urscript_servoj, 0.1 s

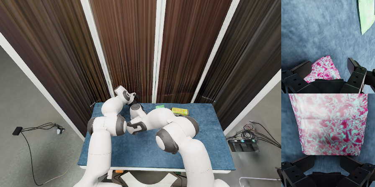R joints 26 42 8 -106 -8 145 -7, 518 103 -4, -4 -1 -100, 1 -100 1, 54. L joints 0 60 -5 -70 -36 112 -8, 686 81 24, -22 -59 -77, -28 -72 63, 70. Camera -62 28 1162, 65 4 -76, 4 -100 -2
servoj([0.4498, 0.7373, 0.1452, -1.8423, -0.1417, 2.5274, -0.1181]) # right
rq_move(94) # right
servoj([0.0036, 1.0535, -0.0840, -1.2164, -0.6227, 1.9494, -0.1376]) # left
rq_move(45) # left

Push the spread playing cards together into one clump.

servoj([0.4114, 0.7750, 0.1682, -1.7755, -0.1190, 2.4783, -0.1728]) # right
